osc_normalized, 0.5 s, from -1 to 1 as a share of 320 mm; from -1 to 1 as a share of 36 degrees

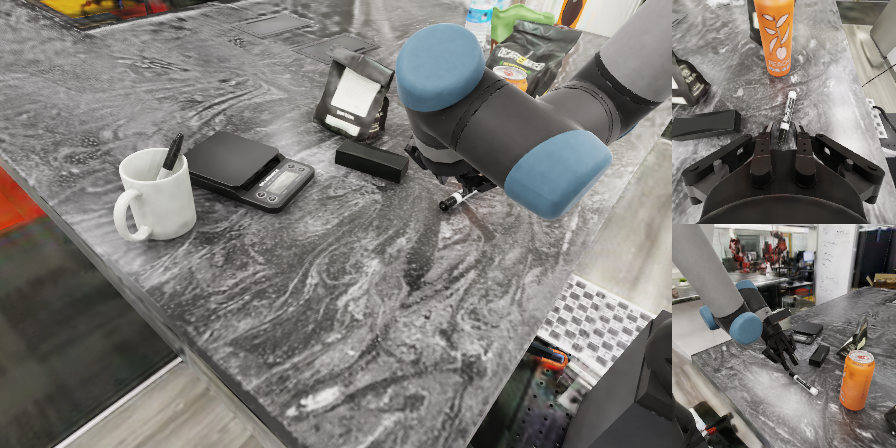R 363 -93 59, 3 -64 -77, -100 -4 -1, 30. Camera 207 454 416, 42 -64 -65, -80 -59 6

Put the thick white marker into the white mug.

[0.003, 0.000, -0.033, 0.003, 0.001, -0.208, 0.01]
